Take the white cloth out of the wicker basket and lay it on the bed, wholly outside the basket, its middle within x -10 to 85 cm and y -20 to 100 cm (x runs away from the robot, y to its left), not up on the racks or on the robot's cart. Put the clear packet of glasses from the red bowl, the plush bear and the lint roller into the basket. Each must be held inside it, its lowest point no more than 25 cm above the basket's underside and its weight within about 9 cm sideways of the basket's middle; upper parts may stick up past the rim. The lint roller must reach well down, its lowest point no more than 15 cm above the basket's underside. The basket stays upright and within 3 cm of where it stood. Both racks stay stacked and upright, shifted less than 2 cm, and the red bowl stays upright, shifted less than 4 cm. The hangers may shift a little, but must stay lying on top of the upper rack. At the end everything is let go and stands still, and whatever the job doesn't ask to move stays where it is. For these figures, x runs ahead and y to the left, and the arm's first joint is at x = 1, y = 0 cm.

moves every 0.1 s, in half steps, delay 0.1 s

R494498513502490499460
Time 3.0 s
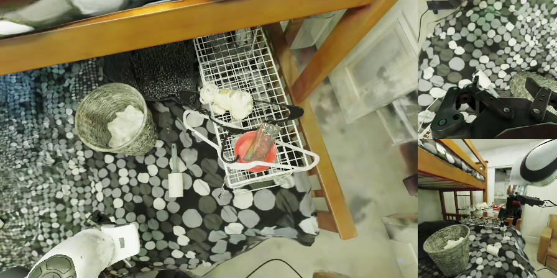C574 R437681236493599512418487555088e417587113

R488496529502478496460
R471490569508450490460
R459484608511426483460
R447482641512406478470
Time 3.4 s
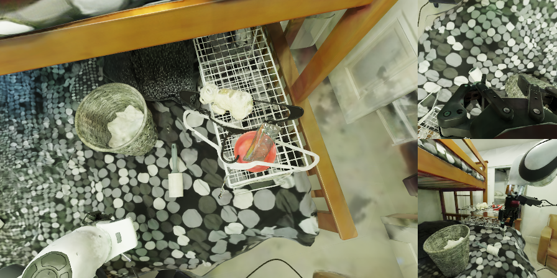C574 R434680241494599514409489539054e418587117

R441482658511396476481
R439490669510390475491
R441496676510388475500
R442508677508388473500
